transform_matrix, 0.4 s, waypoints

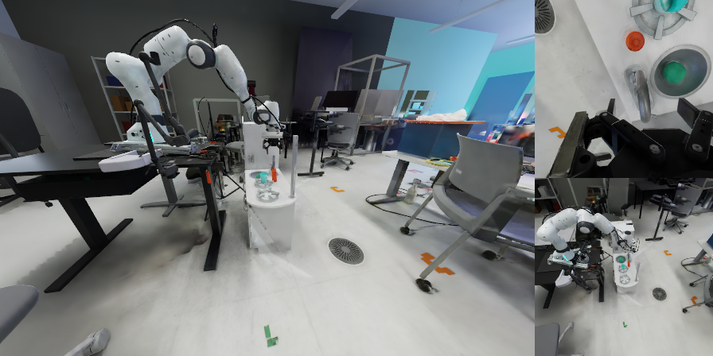R 697 117 185, 8 14 -99, -96 29 -3, 87. Camera 539 -938 453, 10 91 -39, 99 -10 0
matrix: -0.284 -0.956 0.076 0.697 -0.947 0.292 0.136 0.117 -0.152 -0.033 -0.988 0.185; gripper: 0.087

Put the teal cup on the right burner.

matrix: -0.726 -0.687 0.037 0.638 -0.684 0.726 0.074 0.042 -0.077 0.028 -0.997 0.191; gripper: 0.088
